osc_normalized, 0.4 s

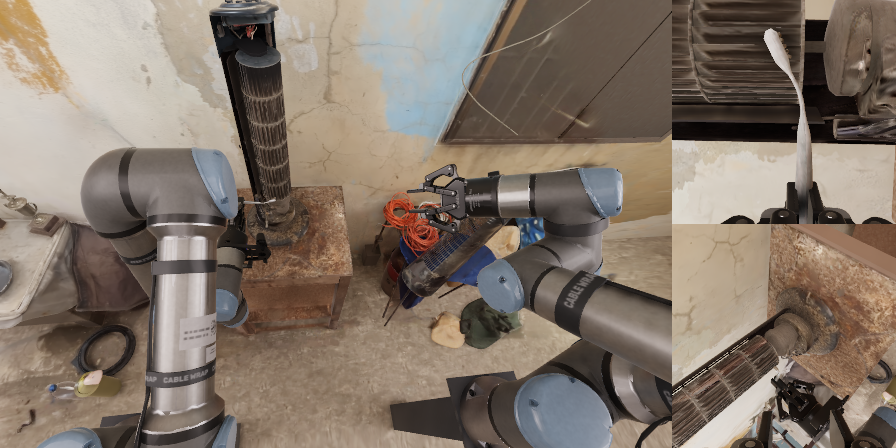R 408 -211 801, 42 69 -59, -76 -9 -65, 40. L 566 200 611, 100 -7 -5, -5 0 -100, 9. Camera 40 34 1303, 53 -12 -84, -10 -99 7

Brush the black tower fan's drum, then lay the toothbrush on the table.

[0.000, 0.000, 0.000, 0.000, 0.000, 0.000, 0.10, -0.041, 0.075, 0.222, 0.000, 0.000, 0.000, 0.99]
